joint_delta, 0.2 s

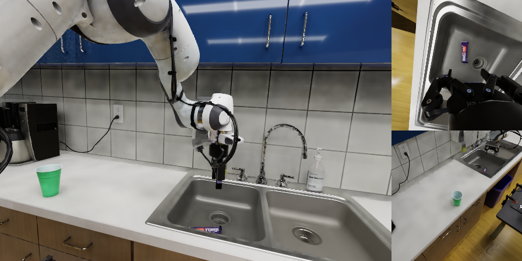R joints -26 37 5 -97 -4 133 49, 626 -258 105, 0 0 -100, 94 33 0, 87. Camera -87 -348 421, 96 25 -15, 26 -97 5

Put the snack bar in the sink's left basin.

done
